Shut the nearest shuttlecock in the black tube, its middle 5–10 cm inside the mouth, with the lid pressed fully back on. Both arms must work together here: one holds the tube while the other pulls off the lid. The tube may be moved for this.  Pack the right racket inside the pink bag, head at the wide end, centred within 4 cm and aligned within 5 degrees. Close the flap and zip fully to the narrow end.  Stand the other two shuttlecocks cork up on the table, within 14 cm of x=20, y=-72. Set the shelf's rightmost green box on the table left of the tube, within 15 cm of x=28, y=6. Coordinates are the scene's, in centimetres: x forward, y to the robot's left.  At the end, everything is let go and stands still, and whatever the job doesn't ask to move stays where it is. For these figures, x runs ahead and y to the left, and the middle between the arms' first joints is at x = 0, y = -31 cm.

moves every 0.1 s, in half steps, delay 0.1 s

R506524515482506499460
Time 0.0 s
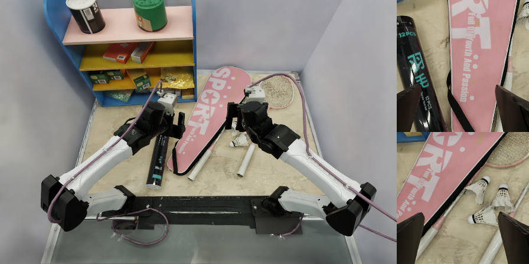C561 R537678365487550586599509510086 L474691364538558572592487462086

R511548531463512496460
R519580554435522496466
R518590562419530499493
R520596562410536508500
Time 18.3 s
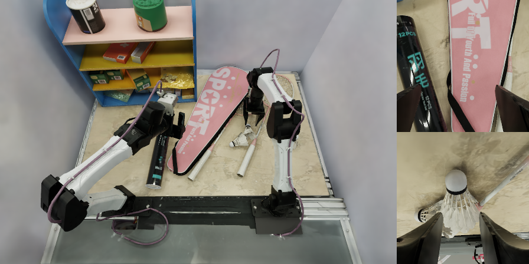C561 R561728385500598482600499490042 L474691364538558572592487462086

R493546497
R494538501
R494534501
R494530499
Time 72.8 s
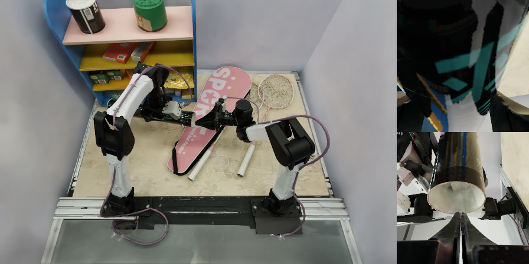C561 R496696368402508516504597478000 L447703384501600498474498403066

R511494492
R503498495
hold
hold
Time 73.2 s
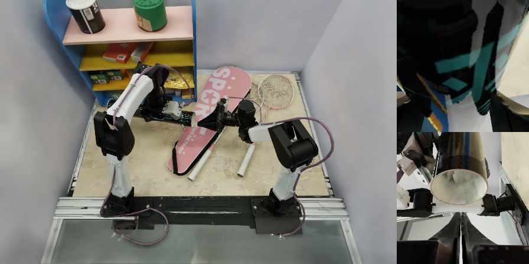C561 R497695367401507515504598480000 L447703384501600498474498403066

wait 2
R511518490510510484540 L500500500503500504490
R523534478523518468540 L500500500504500510490
R537554464542522443540 L500500500504500514490
R547568462555524424540 L498500500504498515490
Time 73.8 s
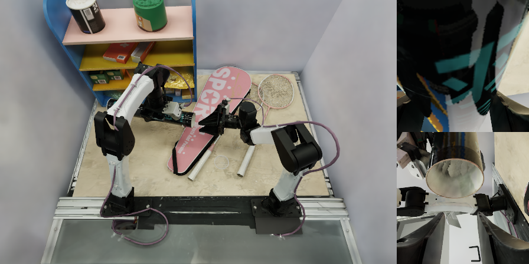C561 R500696364402512518509599487039 L447703384498600499473498404066

R551590464561514409540 L496500501502496512490
R552616457558502396532 L492502499501494508490
R556632455549484387509 L492504499501494504490
R562630454544472382500 L494504501500494502490
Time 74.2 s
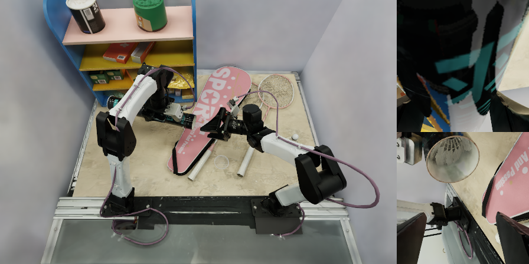C561 R505700358412535532542589519083 L447703384494600500471499404066

R562608458540456384500 L496504499500494502490
R562586460537444389500 L496504499
R564574459529434392500 L498504498
R566576459519428392500 L498504498
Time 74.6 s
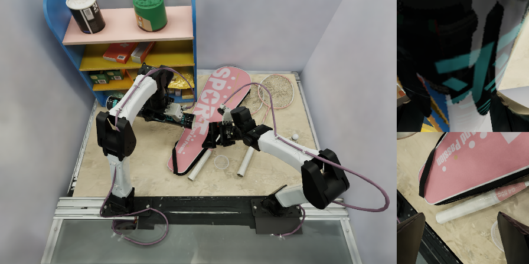C561 R511713351434570528572547551085 L446703384493600500473498404066

R570578455509420393500
R571574452501416394500
R572562454496412399500
R570550456493412404500
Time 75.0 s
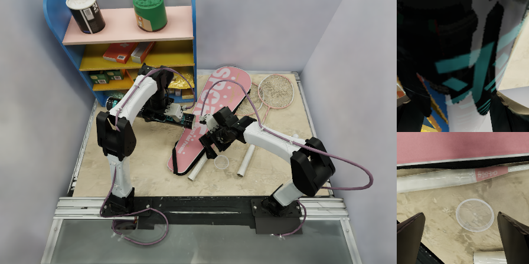C561 R516722347459590514562516577085 L446704383492600500474498403066

R567538461491424416500
R564528468490434427500
R553514477492458447500
R543504487494476462500
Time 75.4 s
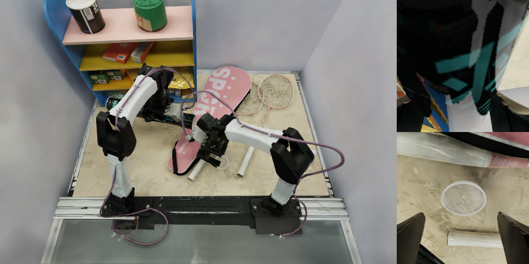C561 R521728343488599502533502594085 L446704384492600500474498403066

R531498491494488475500
R525496492495494481500
R519496493496496485500
R517498493496498485500
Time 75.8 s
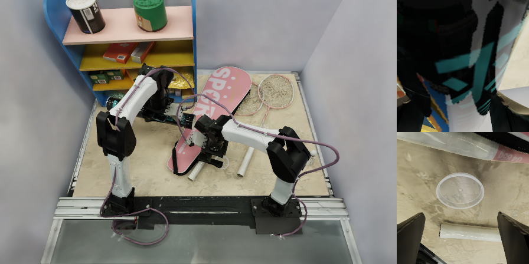C561 R523728343495600501526500597085 L446704384492600500474498403066

R515500494496500486500
R511500492496500488500
R509502491497500492500
R505498493
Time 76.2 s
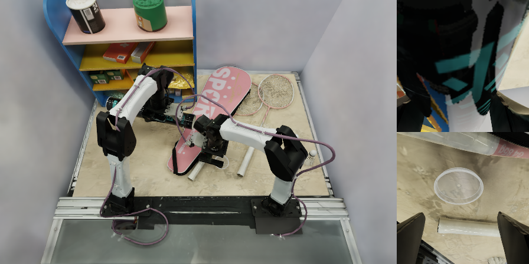C561 R525728342501600500525500597085 L446704384492600500474498403066

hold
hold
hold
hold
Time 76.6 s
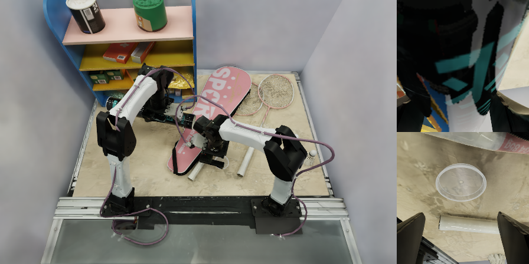C561 R525728341502600499525500597085 L446704384492600500474498403066

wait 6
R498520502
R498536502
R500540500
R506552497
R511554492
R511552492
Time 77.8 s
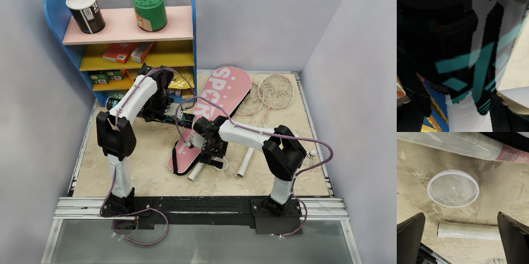C561 R524731342500600501525499597085 L446704384492600500474498403066

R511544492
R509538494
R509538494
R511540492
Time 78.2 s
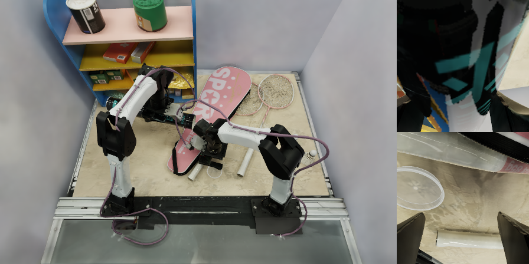C561 R524734343500600501525499597085 L446704384492600500474498403066

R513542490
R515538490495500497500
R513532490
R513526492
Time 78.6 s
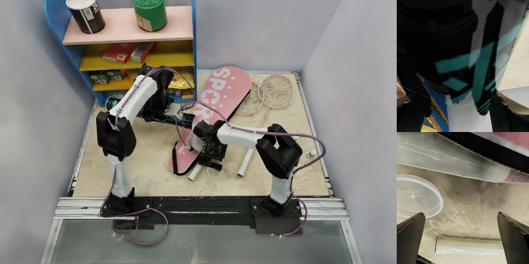C561 R524737343500600501525499597085 L446704384492600500474498403066

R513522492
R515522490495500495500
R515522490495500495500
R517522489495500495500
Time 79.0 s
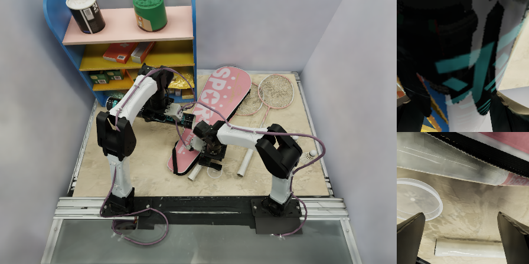C561 R524738343500600501525499597085 L446704384492600500474498403066

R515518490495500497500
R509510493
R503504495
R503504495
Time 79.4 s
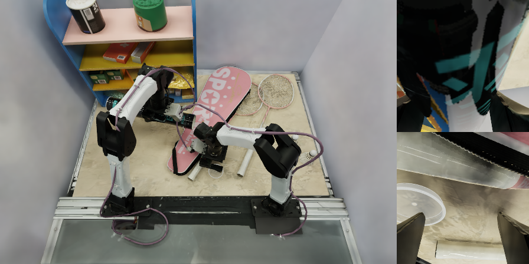C561 R525740342501600500525500597085 L446704384492600500474498403066

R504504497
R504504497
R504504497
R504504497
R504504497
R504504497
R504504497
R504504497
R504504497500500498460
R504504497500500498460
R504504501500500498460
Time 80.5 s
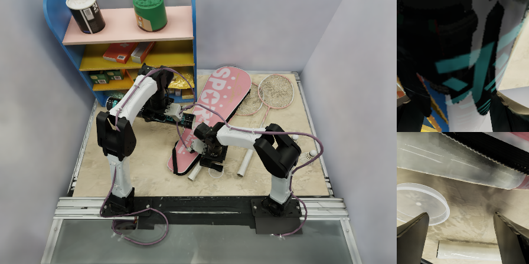C561 R525740340501600498525502597061 L446704384492600500474498403066

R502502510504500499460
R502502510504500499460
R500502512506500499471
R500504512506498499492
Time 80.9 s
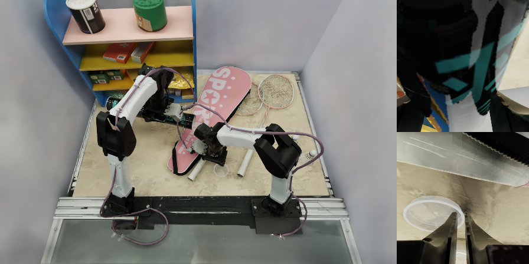C561 R526740340501600497526503597006 L446704384492600500474498403066

R500504512506498499494
R500504512506498499494
R500504510506498499494
R500504510
R500504510
R500504510
R500504510
R500504510
R500504510
R500504510
R500504510
R500504510
R500504510
R500504510
R500504510
R500504510
R499502508506498499514
R499502506506498499512
R501500504506498499511
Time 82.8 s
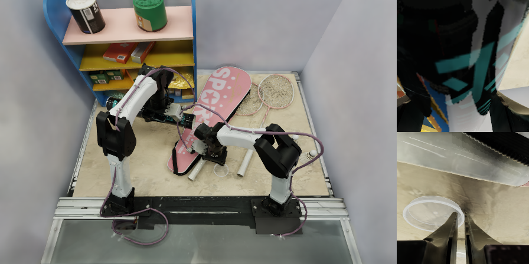C561 R526740340502600498526502597012 L446704384492600500474498403066

R499498494
R499498492
R499498494
R499480494
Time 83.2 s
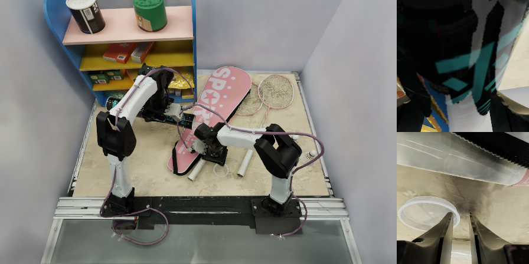C561 R526740341502600499526500597017 L446704384492600500474498403066

R499462494
R497452480498500500540
R493444467500500502540
R490444463500500502540
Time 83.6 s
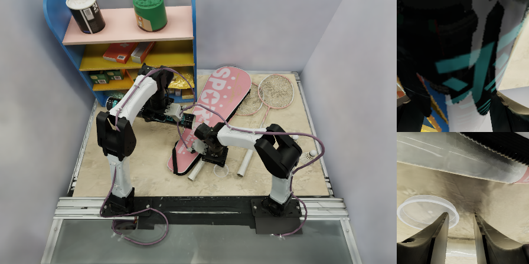C561 R526739340503600499526500597042 L446704384492600500474498403066

R486448464501500504530
R493458469501502504526
R497466470498504502513
R499468470
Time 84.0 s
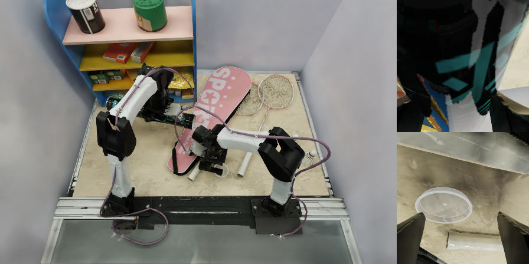C561 R525736337502600500524500597085 L446704384492600500474498403066

R498468472
R499468478
R499468482
R501470484
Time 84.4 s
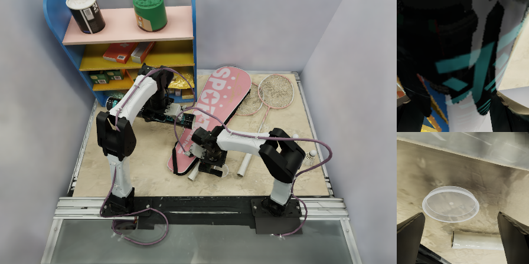C561 R524736335502600500525500597085 L446704384492600500474498403066

R501470484
R501470484
R500472486
R498482490
